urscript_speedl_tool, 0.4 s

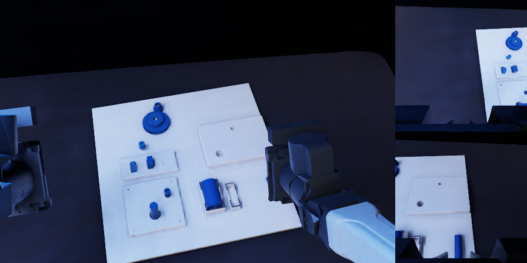R 163 748 408, -12 64 76, 99 0 16, 33. L -256 633 315, -10 78 62, 99 0 16, 23. Camera 823, 0 82 58, 100 0 0

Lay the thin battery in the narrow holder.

speedl(in_tool([-0.027, 0.003, 0.012, 0.01, -0.09, 0.00]), a=5) # right
rq_move(144) # right
speedl(in_tool([0.000, 0.000, 0.000, 0.00, 0.00, 0.00]), a=5) # left
rq_move(177) # left
